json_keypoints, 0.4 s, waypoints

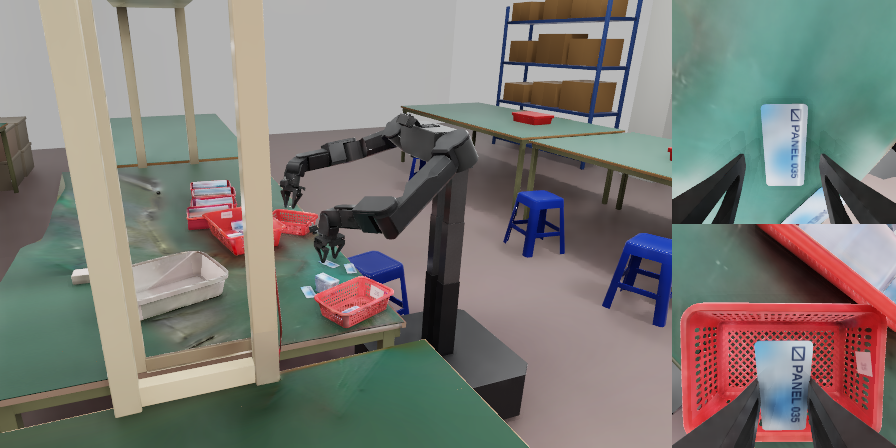R 452 -391 114, 26 27 -93, 75 -66 2, 34. L 411 21 27, 3 -7 -100, -91 -42 0, 57. Camera 982 1690 807, -32 -88 -34, -94 34 0
{"right": {"points": [420.6, -424.1, 225.6, 431.4, -373.3, 114.0, 472.2, -409.4, 114.8]}, "left": {"points": [407.6, 29.4, 146.8, 376.0, 5.1, 27.2, 446.1, 37.9, 27.0]}}

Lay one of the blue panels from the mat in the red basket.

{"right": {"points": [420.0, -427.3, 194.8, 434.9, -380.4, 83.2, 467.8, -409.6, 84.0]}, "left": {"points": [406.5, 27.5, 141.6, 374.1, 3.7, 21.9, 445.1, 37.1, 21.8]}}
